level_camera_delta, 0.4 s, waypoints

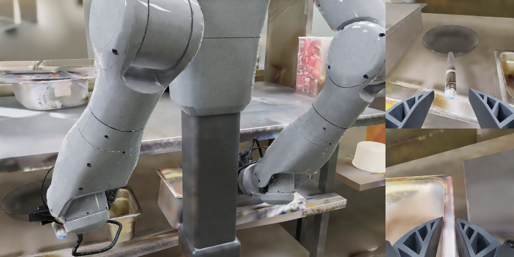R 66 435 841, -49 44 76, 87 28 41, 14. L -306 409 663, -46 54 70, 84 0 55, 53. Camera 575, 0 29 96, 100 0 0

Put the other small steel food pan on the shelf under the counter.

R475517540501493489486 L500500500500500500501
